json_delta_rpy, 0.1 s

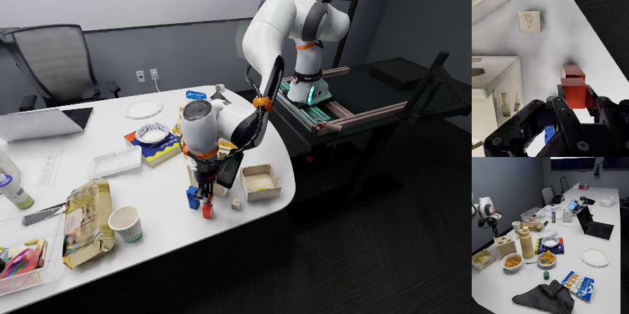R 621 413 102, 0 -1 -100, 62 79 -1, 29. Camera 710 888 732, -27 -68 -68, -93 36 0

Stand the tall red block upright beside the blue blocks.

{"arm": {"position": {"x": 0.3, "y": 0.0, "z": -2.4}, "rotation": {"roll": 0.1, "pitch": 0.3, "yaw": 0.0}, "grip": 0.00}}
